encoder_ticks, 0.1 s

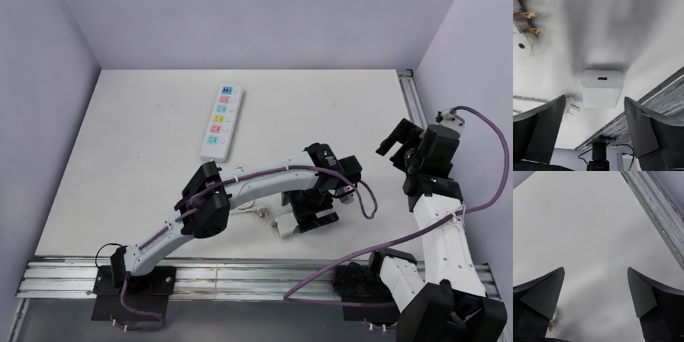R joints -15 52 34 -12 0 20, 295 -373 155, 83 -22 -50, -41 -87 -29, 87. L joints -69 143 132 -82 -1 1, 160 -102 47, 0 4 -100, -94 -34 -1, 81. Camera -148 -24 836, 49 2 -87, 1 -100 -2
1879,2640,2434,1906,2044,2273,87,1267,3673,3550,1121,2039,2061,81

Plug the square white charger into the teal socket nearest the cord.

1879,2640,2434,1907,2044,2273,87,1264,3676,3569,1057,2043,2076,81
